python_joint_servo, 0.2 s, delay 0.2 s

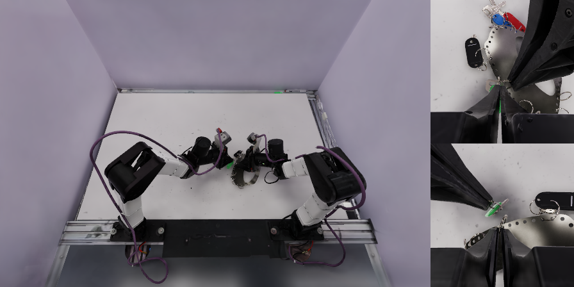R joints 15 97 27 34 -47 3, 275 -99 33, 33 85 -41, 71 -51 -48, 2. L joints -43 108 45 40 21 -13, 290 -62 58, 37 -84 -39, -80 -50 34, 3. Camera -110 11 854, 52 -1 -86, -1 -100 0
right.servo_j([0.262, 1.701, 0.466, 0.589, -0.821, 0.054])
right.gripper.move(0.002)
left.servo_j([-0.758, 1.893, 0.789, 0.692, 0.365, -0.222])
left.gripper.move(0.003)

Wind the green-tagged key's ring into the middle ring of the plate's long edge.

right.servo_j([0.262, 1.697, 0.470, 0.581, -0.822, 0.054])
right.gripper.move(0.000)
left.servo_j([-0.676, 1.997, 0.888, 0.573, 0.667, -0.139])
left.gripper.move(0.000)
